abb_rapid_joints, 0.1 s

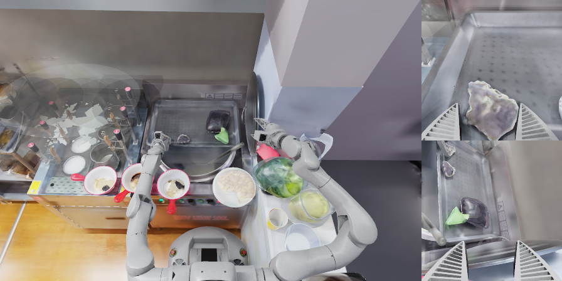R joints 21 -79 -75 -121 21 -35 41, 685 -219 432, 75 33 -57, 63 -14 76, 70. L joints 17 19 32 -40 -41 35 8, 857 302 75, 77 4 -64, 4 -100 -2, 81. Camera -94 25 1429, 57 -2 -82, -1 -100 2
T_ROB_R: MoveAbsJ [21.5,-78.5,-75.5,-120.8,21.4,-35.3,41.0], vmax, fine, tool0;
T_ROB_R: g_MoveTo 69.8;
T_ROB_L: MoveAbsJ [17.3,19.2,32.3,-40.1,-40.8,35.1,8.3], vmax, fine, tool0;
T_ROB_L: g_MoveTo 80.8;

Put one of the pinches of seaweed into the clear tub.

T_ROB_R: g_MoveTo 71.2;
T_ROB_L: MoveAbsJ [15.8,14.9,30.0,-37.4,-42.3,35.9,15.2], vmax, fine, tool0;
T_ROB_L: g_MoveTo 82.3;
